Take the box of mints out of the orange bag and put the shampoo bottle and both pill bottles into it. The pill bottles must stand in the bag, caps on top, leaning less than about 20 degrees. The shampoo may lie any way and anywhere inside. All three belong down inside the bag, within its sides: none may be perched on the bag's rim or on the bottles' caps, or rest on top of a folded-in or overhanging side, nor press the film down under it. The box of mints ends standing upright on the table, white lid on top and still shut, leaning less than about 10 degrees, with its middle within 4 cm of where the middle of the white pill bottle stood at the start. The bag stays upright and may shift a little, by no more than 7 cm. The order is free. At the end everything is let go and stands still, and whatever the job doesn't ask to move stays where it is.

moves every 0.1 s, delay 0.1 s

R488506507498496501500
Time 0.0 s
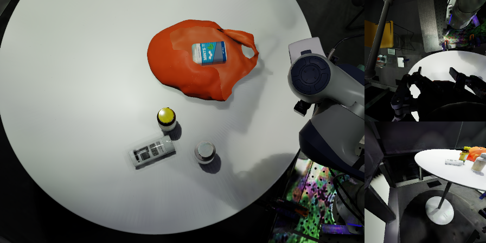C579 R586815326527595517449529419088e656733237

R477512515497492502500
R468517521496489503500
R463520525494488503500
R460520527493487503500
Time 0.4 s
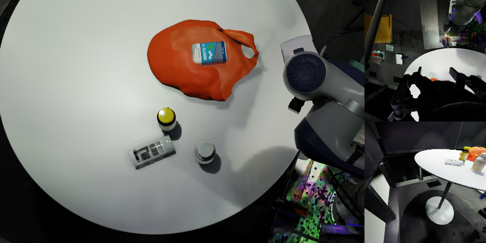C579 R579819330523596518455527415088e652731241

R459519527493487503500
R457518527493487503500
R457518527493487503500
R457517527493487504500
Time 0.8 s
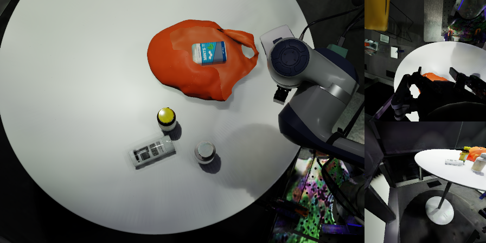C579 R570825336519597516464522409088e644728248

R457518528493487504500
R457518529493487504500
R458518528493487503500
R457518529494486503500
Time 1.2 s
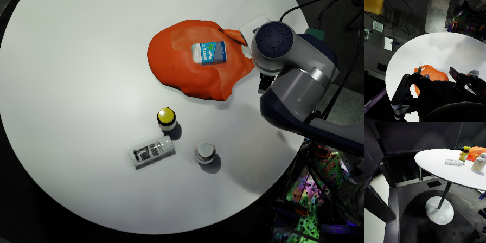C579 R558831344512599512477514404088e632726258

R456518530494486503500
R457518529494487504500
R457518530494487504500
R458519531495487504500
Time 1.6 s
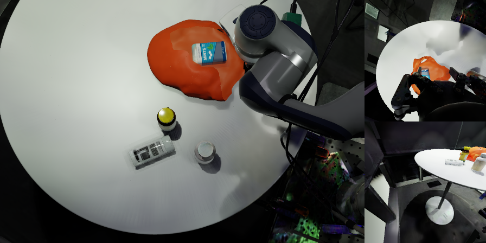C579 R549836350508599508488509401088e622727265

R460517530495487503500
R468513524496490502500
R472510521497491502500
R475508519497492503500
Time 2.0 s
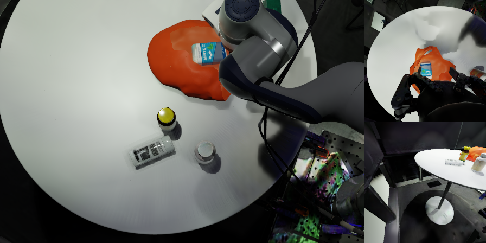C579 R539842357505600504499504400088e610730273

R477506517497493503500
R480505516498494503500
R484504515498495502500
R486503513498496502500
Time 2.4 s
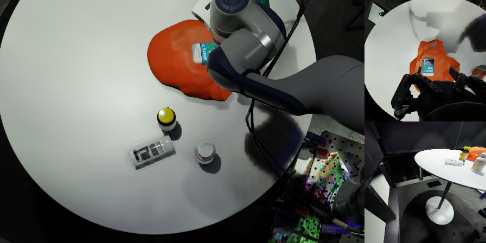C579 R533845361503600502505502400088e605732276

R487503512498496502500
R488502511498496502500
R488502510498496502500
R489501509498497502500
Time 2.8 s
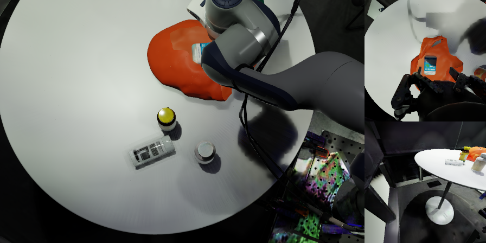C579 R531846363502600501508501400088e602734278

R491500507498498502500
R493499505
R495498503
R496498502
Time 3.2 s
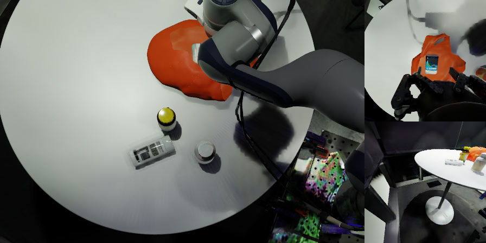C579 R530847364502600501509501400088e600734279

R496497502
R497498502
R499499501
R500500499
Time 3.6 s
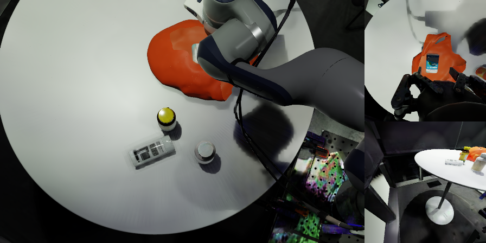C579 R529846365500600501510501400088e600735280

R500500499
hold
hold
hold
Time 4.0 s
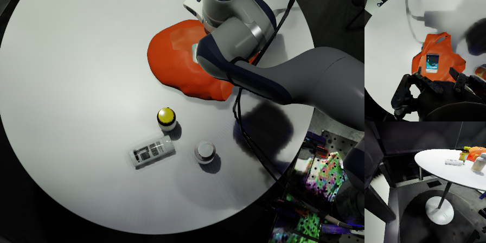C579 R529846365500600500510500401088e600735280

hold
R500515499500501500492
R499530499500501500492
R498543499501502500495
R498537500
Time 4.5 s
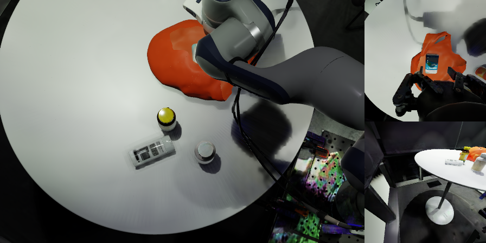C579 R529851364501600499510498400080e598736281

R498540500
R498541500
R499538500
R500533500
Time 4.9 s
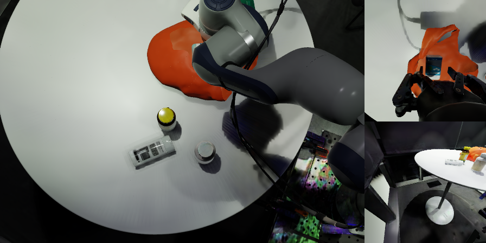C579 R528862364502600499509498400081e594739284

R500526501
R500516501
R500508501
R501504501
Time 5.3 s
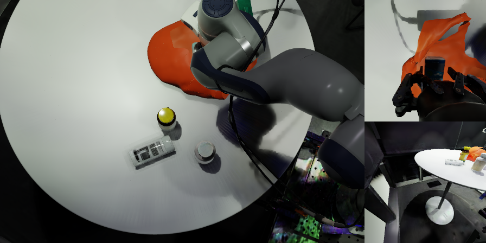C579 R528869364502600499508498400081e591742286

hold
R501501500502500502460
R501501500502500502460
R501501500502500502460
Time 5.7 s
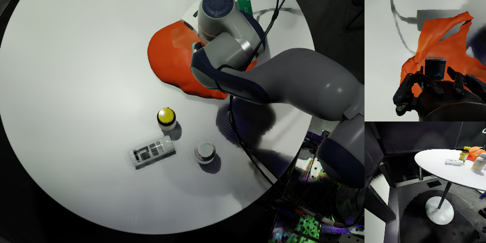C579 R528870364502600499508499400073e591742286

R501500499501500501460
R502499498500500501460
R502499498500500501460
R502499498500500501460
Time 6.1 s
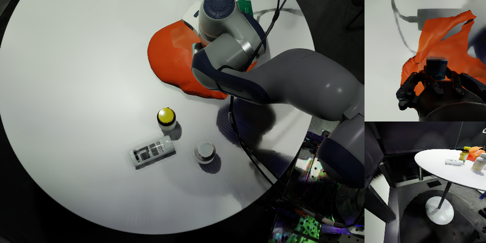C579 R528870365501600500508500400060e591742286

R502500498
R501500498
R501500498
R501500498
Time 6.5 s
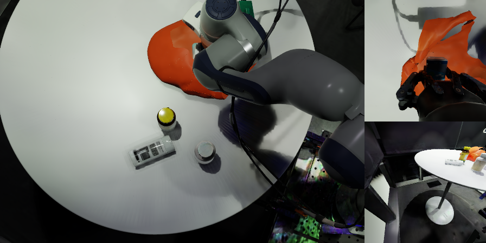C579 R528870365500600500508500400060e591741286

R503482499
R505463499
R505442500
R505426500
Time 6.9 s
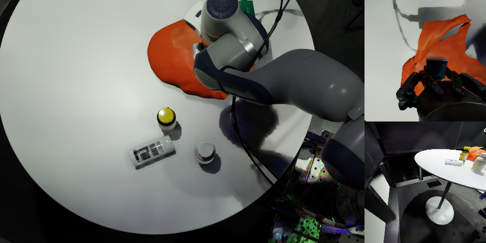C579 R528866364499600499508499400060e594739284

R505416502
R506413504
R506437506502501497490
R505461507502502496490
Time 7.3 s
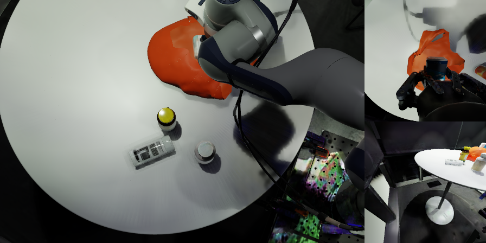C579 R528843362496600498510499401060e602734280

R505483507502502495490
R504495508502503495490
R503497509502503495490
R502497509502503495490
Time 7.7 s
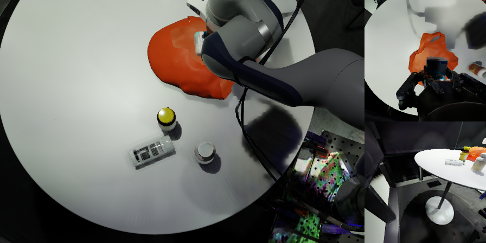C579 R529840362497600498510499400060e604733278

R501496509502502496490
R498497507502501498490
R497498505
R498500502
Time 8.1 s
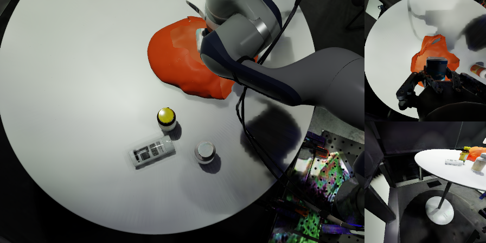C579 R530839364500600500508500400060e604733278

hold
hold
hold
hold
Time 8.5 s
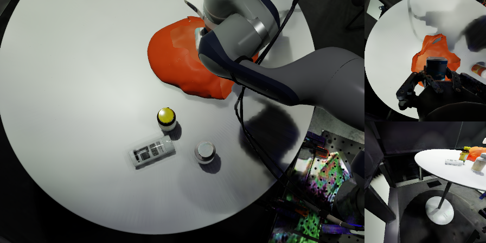C579 R529839365500600500508500400060e603733278

hold
R498499484500507500490
R497499469500514500490
R497499466500514500490
R498498456500516501490
R500497451500519501490
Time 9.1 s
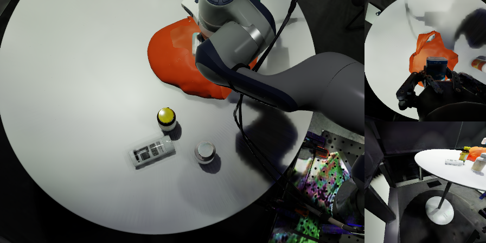C579 R527840359502600500497500400060e603733277

R503496457500517502490
R503496454501518502490
R502496452501519502490
R502497459501516502490
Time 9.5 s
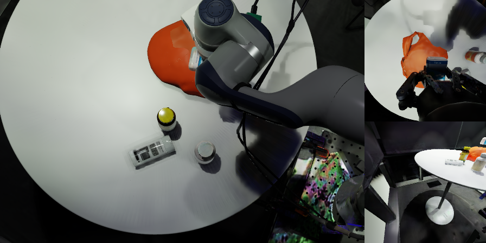C579 R525840348503600499478500402060e606731272

R501498456501517503490
R500498454502519503490
R501498460502517503490
R501498456502518503490
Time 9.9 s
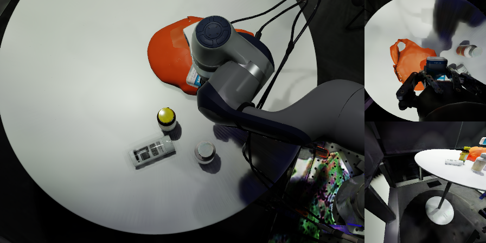C579 R523840336503600498461500408060e610729268

R500498454502519503490
R501498460502516503490
R501498458502517503490
R501498456502519502490
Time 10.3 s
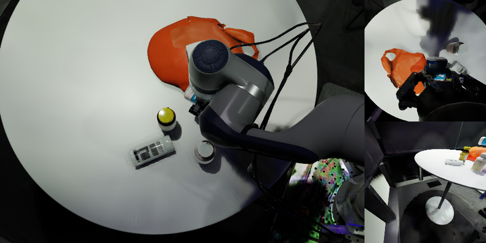C579 R521839323502600499443500418060e614728264

R502499462502517502490
R501499458502518502490
R501499456502519503490
R502499462502517503490
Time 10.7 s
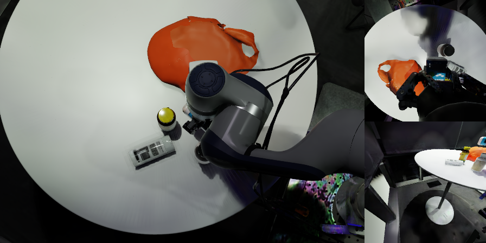C579 R520839312503600499430501428060e616727262

R501498459501518503490
R501498457501519503490
R501498462501517503490
R501499458501518503490
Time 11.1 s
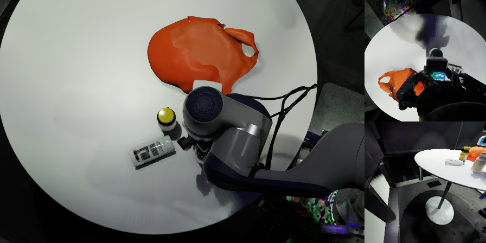C579 R518839301503600500419502442060e618727259

R500499455500520503490
R501500461500517503490
R500500457500519503490
R500500454499521504490
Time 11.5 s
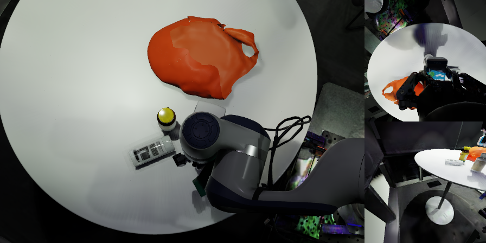C579 R517839290503600501410503457060e620726257

R500500461499518504490
R500503458499520504490
R500505456499522503490
R500512455498525503490
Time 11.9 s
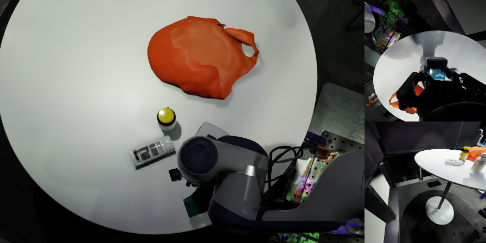C579 R515840278503600502403503478060e621726254

R500518456498527503490
R501531468498527503490
R502542478498527503490
R502538488498520502490
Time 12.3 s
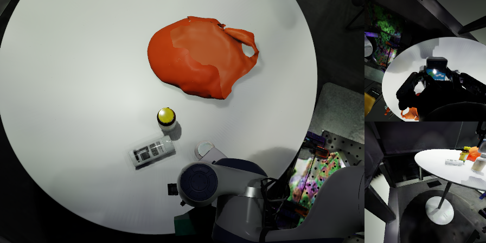C579 R514844268502600502400502500060e620727253

R502542493498516501490
R500541496498513501490
R500540497498511502490
R500537497498509502490
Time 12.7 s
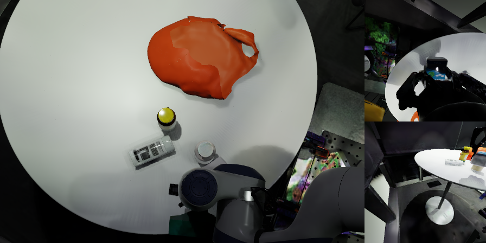C579 R514855266502600501401501516060e614727254

R501528498499506502490
R501522498499504502490
R501518498
R502516499
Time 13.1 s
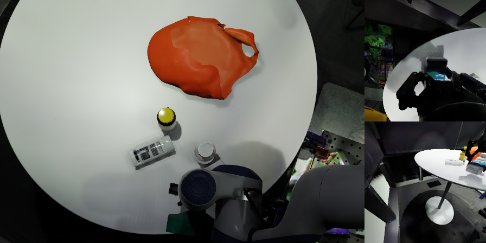C579 R514863266501600500402501521060e608729256

R502515499
R503514499
R503513499
R503513499
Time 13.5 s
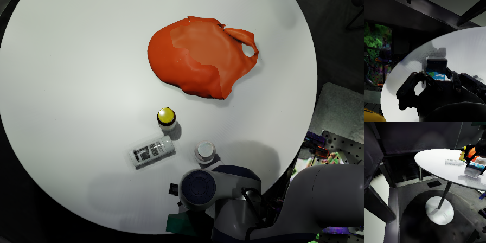C579 R514867266501600500402501522060e606729257

R503512500
R502510500
R502507500
R502504500
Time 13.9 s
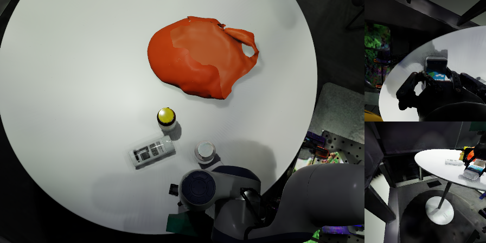C579 R514870266501600499402501522060e604730257

R502503500
R502502500
R503502500
R503502501
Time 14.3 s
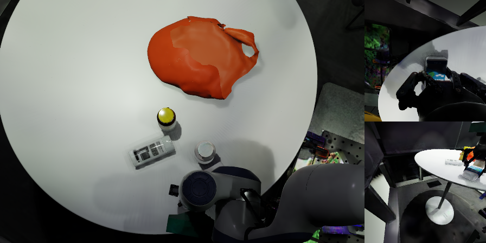C579 R514870265500600500403500522060e604730257

R503500502
R502499501
R501498501
R500498500
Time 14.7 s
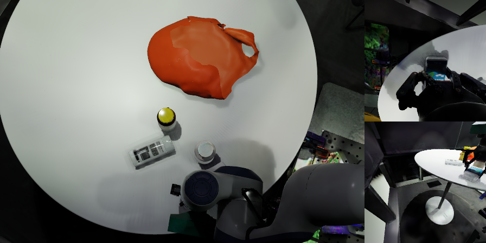C579 R514871266500600500403500523060e604730258

R500498500
R500498500
R500498500
R500498500
R500498500
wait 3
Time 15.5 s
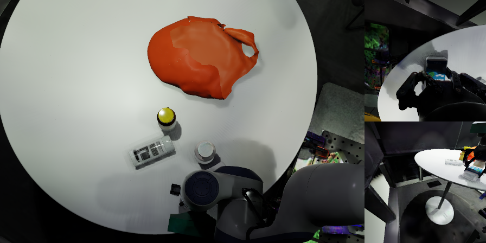C579 R514870266499600500403499523060e604730257

hold
hold
R502500500500500499519
R502500500500500499519
R501500500500500499519
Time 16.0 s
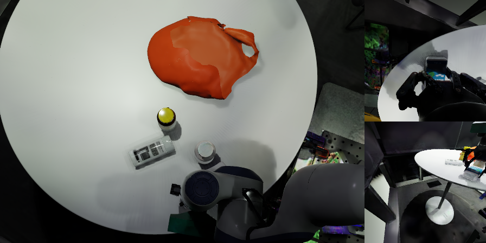C579 R514870266499600500403499523066e604730257

R501500500500500499512
hold
hold
hold
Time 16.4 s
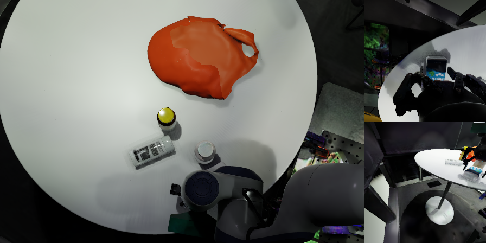C579 R514870266500600500403500522079e604730257

hold
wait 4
R499478500
R499456500
R494441503500504500500
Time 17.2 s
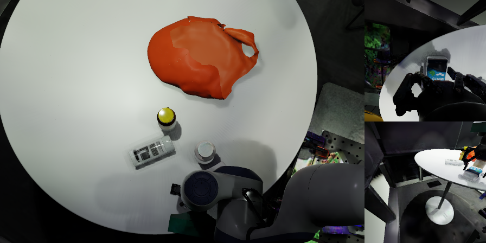C579 R514867266501600500403501522079e607729257

R490435507501507500500
R482454513501514500500
R476476519501520499500
R470496523502523498500
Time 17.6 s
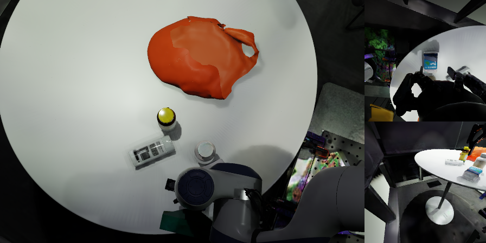C579 R511850269501600503406500533079e613728255

R466508526502524496500
R461514525502525496500
R458516525501525496500
R457515525501525496500
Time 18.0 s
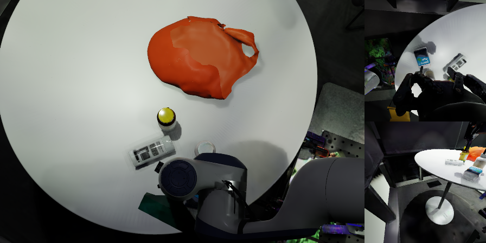C579 R503849277504600506417500556079e606729258

R457515525501525496500
R456514525502525496500
R456514524502525496500
R466513516501517497500
